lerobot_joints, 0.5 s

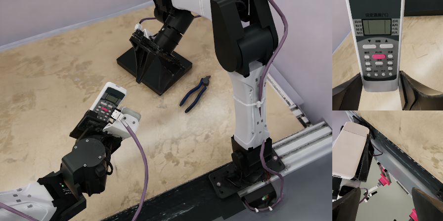R joints 8 115 93 -89 -50 -6, 270 -152 172, -30 76 -58, -13 -63 -76, 75. L joints -72 88 32 44 -47 28, 237 1 145, 90 -40 -18, -42 -68 -59, 54. Camera -133 -23 731, 48 -20 -86, -41 -91 -1
{"right_j1.pos": 8.1, "right_j2.pos": 114.7, "right_j3.pos": 93.1, "right_j4.pos": -89.3, "right_j5.pos": -50.1, "right_j6.pos": -6.4, "right_grip.pos": 80, "left_j1.pos": -71.8, "left_j2.pos": 87.8, "left_j3.pos": 31.8, "left_j4.pos": 43.7, "left_j5.pos": -47.0, "left_j6.pos": 28.1, "left_grip.pos": 57}

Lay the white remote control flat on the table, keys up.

{"right_j1.pos": -1.9, "right_j2.pos": 100.0, "right_j3.pos": 83.3, "right_j4.pos": -64.6, "right_j5.pos": -26.6, "right_j6.pos": -18.4, "right_grip.pos": 56, "left_j1.pos": -61.5, "left_j2.pos": 98.4, "left_j3.pos": 63.5, "left_j4.pos": -22.0, "left_j5.pos": -36.4, "left_j6.pos": -21.2, "left_grip.pos": 45}
